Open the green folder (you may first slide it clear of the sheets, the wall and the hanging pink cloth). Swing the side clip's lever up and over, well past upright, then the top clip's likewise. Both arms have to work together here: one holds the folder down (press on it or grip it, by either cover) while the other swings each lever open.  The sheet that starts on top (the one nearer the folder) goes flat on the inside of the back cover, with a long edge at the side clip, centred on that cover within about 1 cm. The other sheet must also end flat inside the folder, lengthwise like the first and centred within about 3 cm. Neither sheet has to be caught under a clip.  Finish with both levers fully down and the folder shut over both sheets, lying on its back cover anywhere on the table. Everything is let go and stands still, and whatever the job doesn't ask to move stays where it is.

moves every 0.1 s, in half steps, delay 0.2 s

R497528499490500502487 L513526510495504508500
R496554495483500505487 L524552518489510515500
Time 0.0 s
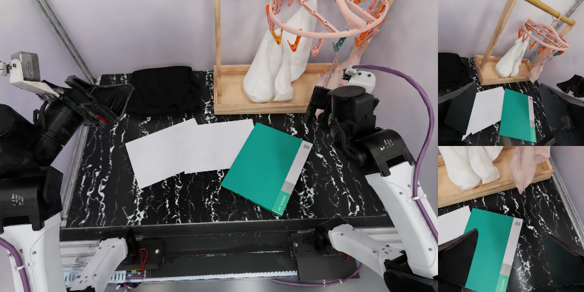C561 R572643354521547586597503474091 L445598339539495592581453464091

R493576494474500506490 L534574527485514523500
R491590493469500508486 L540592536480516527500
R491590493469502508487 L538598541480514531500
R490586491469502510490 L536594537482512531500
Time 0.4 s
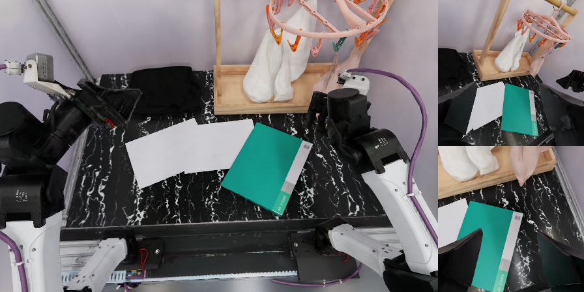C561 R572650354521554582597502475077 L449604340544501590581456461091

R490586491469502510486 L535592536484512532500
R490586491470502512487 L536590531486514531500
R490584491472502511490 L534586532486514531500
R489588489470502512486 L536588531486516531500
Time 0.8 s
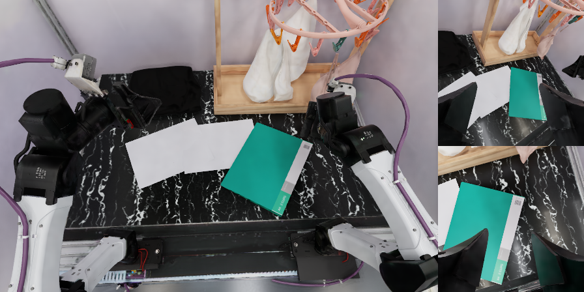C561 R571663353519567572597500474058 L455618346549517585583462459091

R487586490470502512486 L538588530484516532500
R488582492472502511490 L536584527486516531500
R489584494472502511486 L538586526486516531500
R487582494472502511487 L536588527486518531500
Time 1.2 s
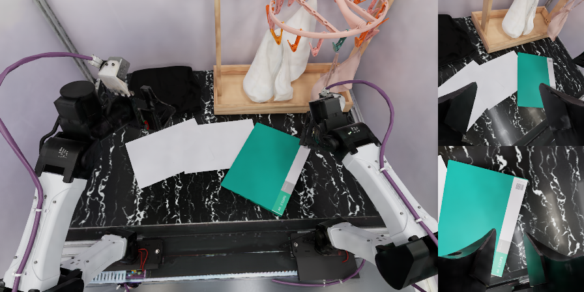C561 R570677351517578560597499474040 L461631352552532579585469457091

R489578498474502510490 L538588526486518531500
R485578499475502512486 L539588528486518531500
R487580499475502512487 L539588528486518531500
R487578499476502511490 L537584524488518530500
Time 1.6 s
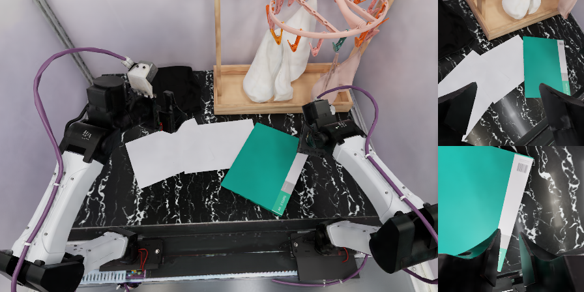C561 R569690349514588545597498474025 L466643356553546571585476452091

R488554502484502508500 L537580524487518528500
R491528504494502507500 L538576526487520528500
R492504507 L538568526489520528500
R497498508504502505500 L541564529491520527500
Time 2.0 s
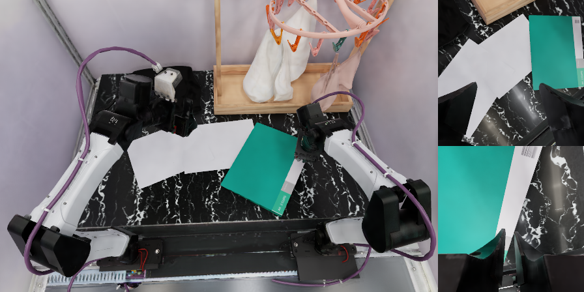C561 R568701347511594533597497474014 L472658360551560561583483448091

R498498505 L543560528491520527500
R500498504 L543556528493520526500
L541560529491520527500
L541566527489520528500
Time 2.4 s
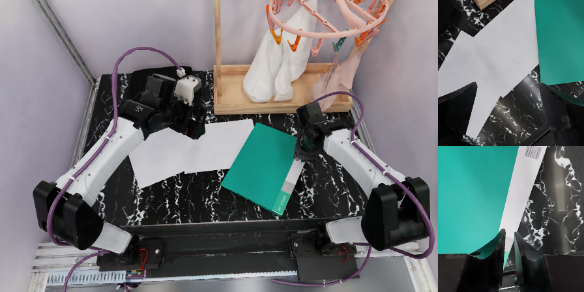C561 R567701348510594533597499474014 L478671364547572551580488442091

L538564526489520526500
L540566525489522526500
L539566523487522527500
L538562520489520526500
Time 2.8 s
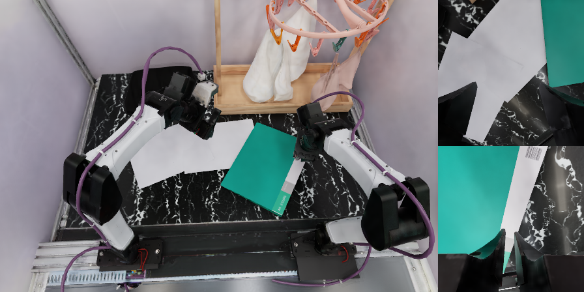C561 R567701348510594534596500474014 L483683369541581541577493436091

L528542513493516520500
L521536505492514518500
L519526504493514516500
L521520509494512513500
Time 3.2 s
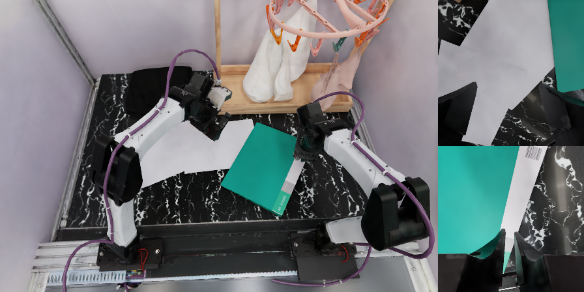C561 R567701348510594534596500474014 L488694373535588532572497431091

L521524505494512513500
L516524498494512511500
L514518497495510510500
L514514499495510508500
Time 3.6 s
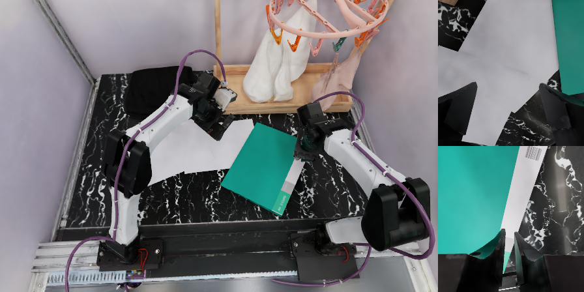C561 R567701348509594534596500474014 L491698375531591528570498428091

L515510501497510508500
L517512500497510508500
L513512495497508508500
L510508494496508506500
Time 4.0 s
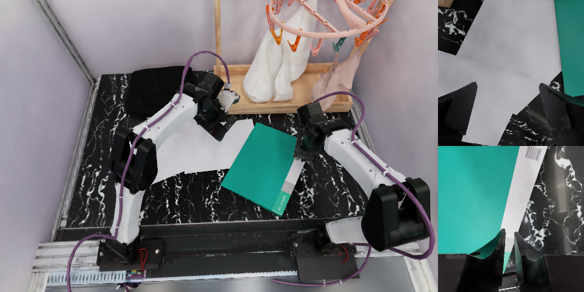C561 R567701348509594534596500474014 L492701376529592526568499427091

L510502492498506505500
L509498495499506503500
L508496493499506503500
L509496495499506503500
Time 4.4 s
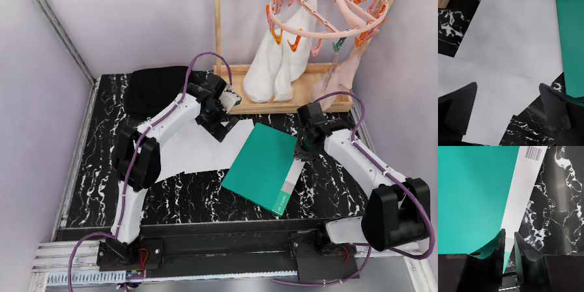C561 R567701348509594534596500474014 L492703376527593524567499426091

L509496495499506503500
L509496495
L506500493
L500502496
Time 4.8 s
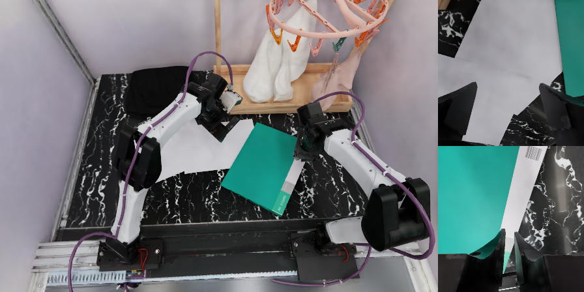C561 R567701348509594534596500474014 L493702376527593524566500425091

hold
hold
hold
hold
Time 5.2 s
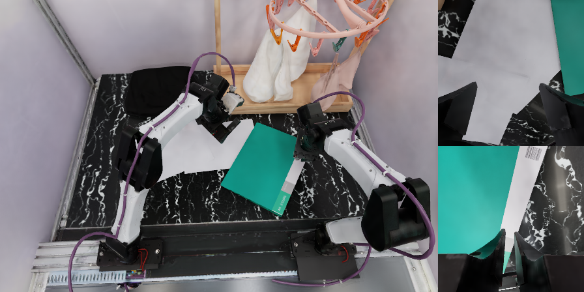C561 R567701348509594534596500474014 L493702375527594522565500424091

hold
R501524497 L505528507
R503546497 L513554512
R504564499 L519580516
R504568505 L524600517
R499566515 L519602510
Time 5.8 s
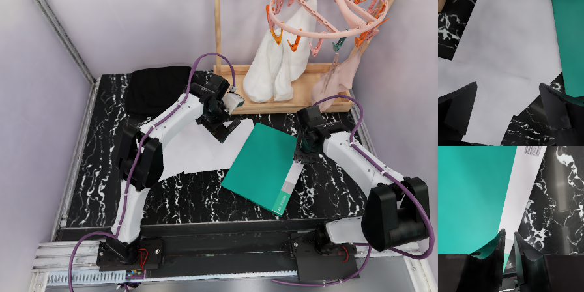C561 R567705347510594532596499473014 L494705376527594523565500424091

R498566518 L518592508
R495552519 L513566506505498496500
R495540521 L514546508507498495500
R495530519506500500500 L511536506507498495500
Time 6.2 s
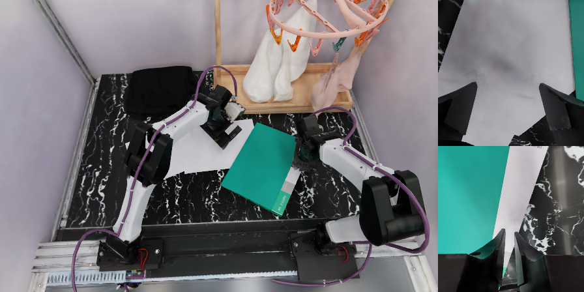C561 R568715345510594531596499473014 L495719377525595520565499424091

R496530517 L510534505505498496500
R496528512 L508530499
R499528509 L505526496
R500528506 L495524493
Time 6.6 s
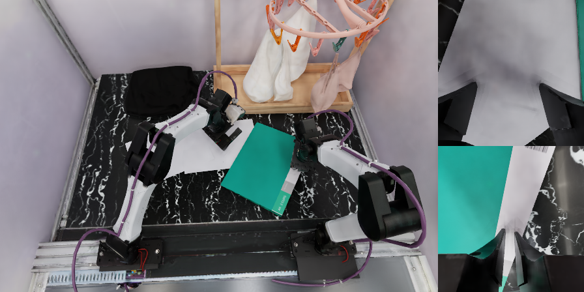C561 R568718347510594534596500473014 L496723379526594523565501424091

R500528504 L484524491
R500528504 L463524487
R499528503 L441524482
R499528503 L415526475496496501500
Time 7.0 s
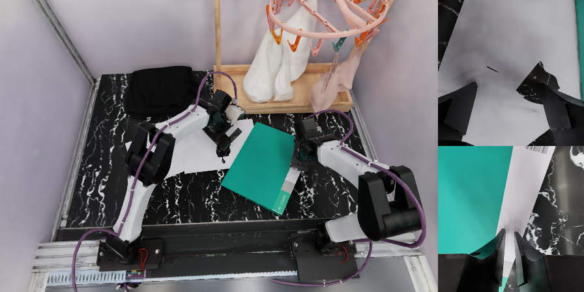C561 R568718347510593535596500473014 L496723379527593524565501424091

R499528503 L390526470493496505500
R501528502 L397526472490494508500
R501528502 L384528468489494511500
R501528497 L383528464487494511500
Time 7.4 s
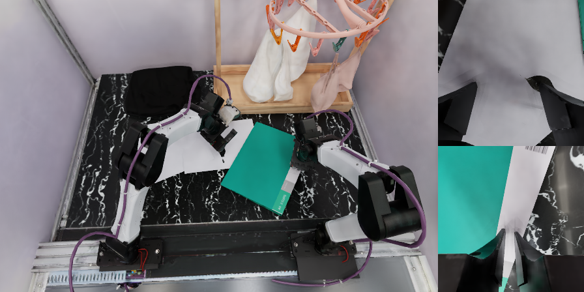C561 R568718348510593535596500473014 L492722378533590527564500423091

R502528493493498498500 L390528461488494513500
R501528491493498498500 L379528464487490516500
R502528489490498497500 L385528463486490514500
R501530487490498497500 L390530459486490514500
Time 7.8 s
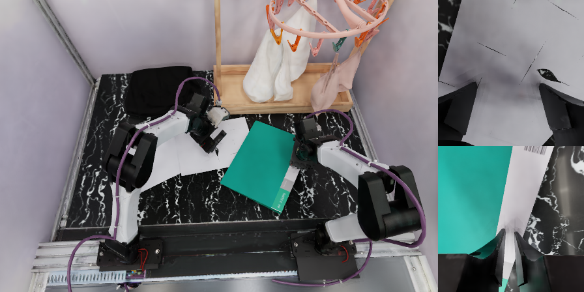C561 R568718349509592538596502473014 L483722377534590528563499423091

R501528487490498497500 L409530458486492514500
R501528487490498497500 L418530461488494513500
R501530487490498497500 L421528462487494516500
R501530487490498497500 L418528461487494516500
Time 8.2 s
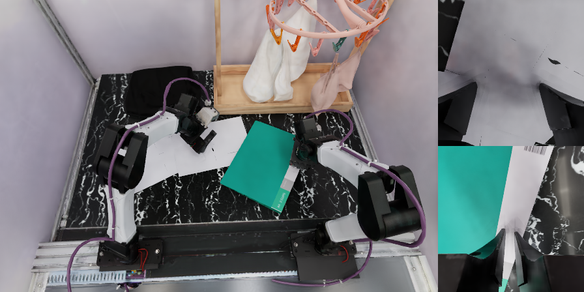C561 R568718349509592538596502473014 L475722376534590528565499424091

R501528487490498497500 L416528460487492516500
R501528487490498497500 L418528459487492516500
R501528487490498497500 L424528459487492516500
R501528487490498497500 L428528459485494517500
